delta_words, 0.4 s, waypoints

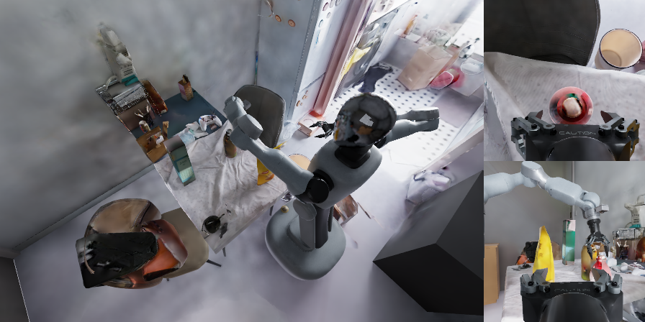R 433 1002 860, -96 0 -28, -28 0 96, 79. L 14 1063 901, 18 97 19, 72 0 -70, 100. Camera 1201, 0 84 54, 100 0 0

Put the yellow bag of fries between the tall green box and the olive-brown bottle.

R right 0 tipaway 0 open 1 L left 5 up 39 near 9 tipaway 0 open 1
